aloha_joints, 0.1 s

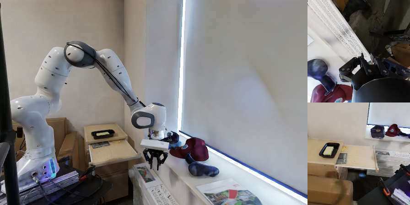R joints -63 29 6 -122 -3 149 -71, 311 -472 87, 0 3 -100, -23 97 3, 30. Camera -380 -806 543, 88 45 -13, 45 -89 2
[-1.104, 0.506, 0.109, -2.126, -0.059, 2.601, -1.231, 0.35]

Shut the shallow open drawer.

[-1.048, 0.446, 0.104, -2.239, -0.020, 2.659, -1.074, 0.35]
